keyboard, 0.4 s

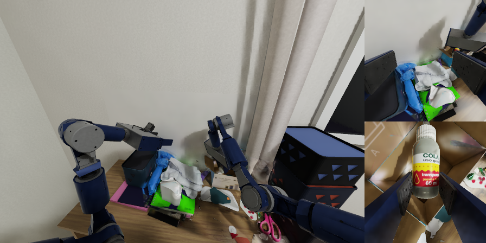R 229 517 519, 34 93 13, 48 -5 -88, 35. L -85 288 458, 53 50 69, 79 1 -61, 85. Base. Camera 621, 0 41 91, 100 -1 0

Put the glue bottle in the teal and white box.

R> f20 w2 k1 j3 x11
